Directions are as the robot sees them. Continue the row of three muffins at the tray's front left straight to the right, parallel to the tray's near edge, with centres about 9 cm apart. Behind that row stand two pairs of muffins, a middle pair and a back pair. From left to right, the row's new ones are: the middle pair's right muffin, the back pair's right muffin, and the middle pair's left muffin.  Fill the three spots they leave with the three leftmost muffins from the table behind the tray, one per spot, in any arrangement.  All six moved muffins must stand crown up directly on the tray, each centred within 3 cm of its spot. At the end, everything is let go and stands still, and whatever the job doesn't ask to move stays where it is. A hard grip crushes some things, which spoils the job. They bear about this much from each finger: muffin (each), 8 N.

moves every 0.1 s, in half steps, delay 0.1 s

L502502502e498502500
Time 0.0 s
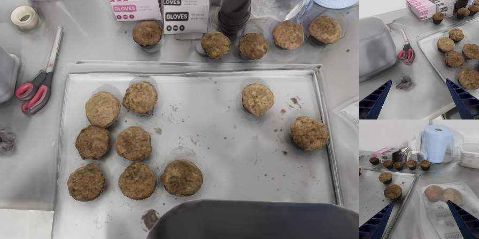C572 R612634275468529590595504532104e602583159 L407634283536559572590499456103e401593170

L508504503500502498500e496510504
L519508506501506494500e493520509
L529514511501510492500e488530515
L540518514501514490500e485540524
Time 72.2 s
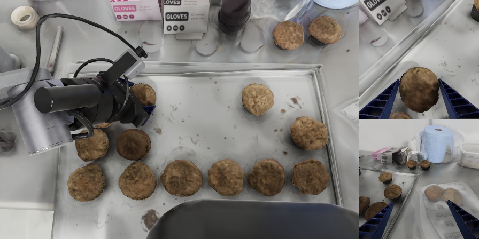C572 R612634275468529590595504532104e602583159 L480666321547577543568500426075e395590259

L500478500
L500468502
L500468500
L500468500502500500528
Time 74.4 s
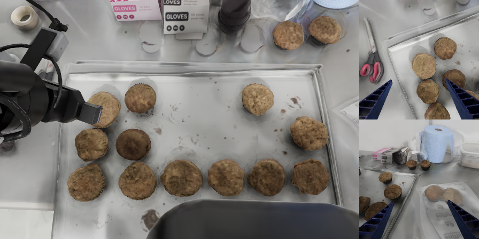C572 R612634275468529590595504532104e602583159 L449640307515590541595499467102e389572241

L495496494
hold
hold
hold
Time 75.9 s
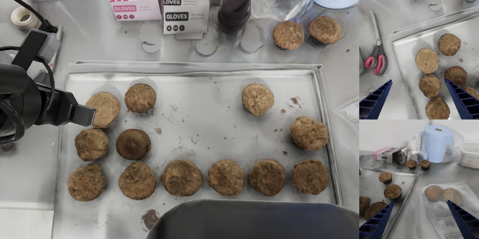C572 R612634275468529590595504532104e602583159 L447639305513591540596500470102e388571240

done
